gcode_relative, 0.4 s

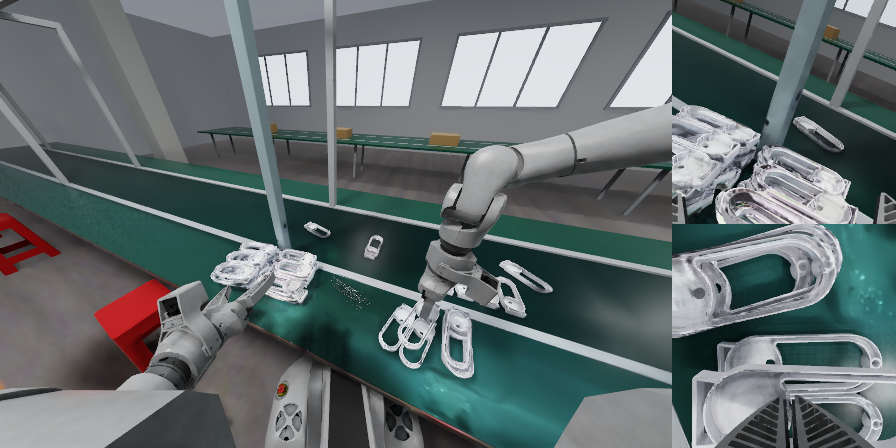R 183 -219 116, 0 1 -100, -75 67 1, 4. L 215 256 207, 94 -2 -35, 10 -95 30, 119. Base. Camera -117 26 611, 84 0 -55, 0 -100 0

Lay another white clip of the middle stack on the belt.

T1 G91 G1 X23.9 Y-12.2 Z0.0 A-0.3 B0.3 C-14.4 S0.0
T2 G91 G1 X0.0 Y0.0 Z0.0 A0.0 B0.0 C0.0 S118.4
